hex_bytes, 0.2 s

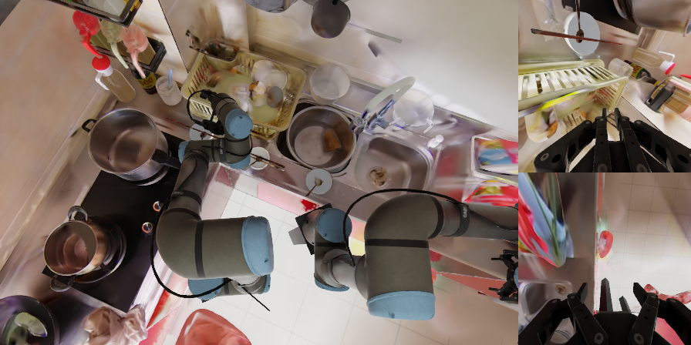R 738 947 -82, -4 100 -2, -31 -3 -95, 88. L -175 937 549, -41 62 67, -79 -61 8, 19. Camera 1171, 0 97 26, 100 0 0

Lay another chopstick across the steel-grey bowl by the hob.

80080080080080080000071E85A87379077F5A3C4B
